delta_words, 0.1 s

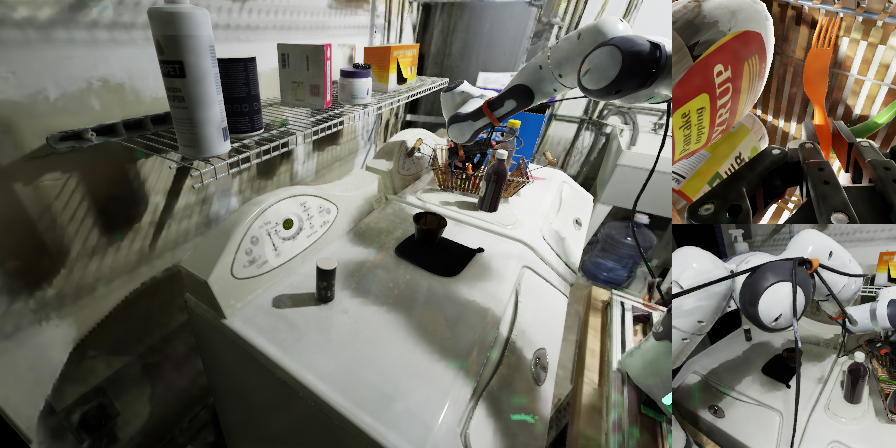R 502 460 1100, 43 89 13, -89 40 20, 15. Camera 505, 2 53 85, 100 -3 0

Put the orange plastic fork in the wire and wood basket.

R right 3 up 7 away 4 tipaway 1 cw 1 tipleft 1 close 15
